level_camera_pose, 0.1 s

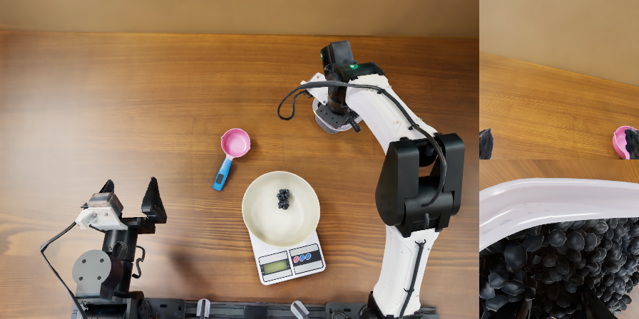R 252 774 407, 24 94 23, 64 -34 69, 26. L -211 638 179, 3 10 99, 97 -23 -1, 88. Camera 827, 0 94 34, 100 0 0
R563693352524594523564466569026 L447660295503510599597477499088

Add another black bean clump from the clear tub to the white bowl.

R564695352524594524564466569027 L447660295503509599597477499088
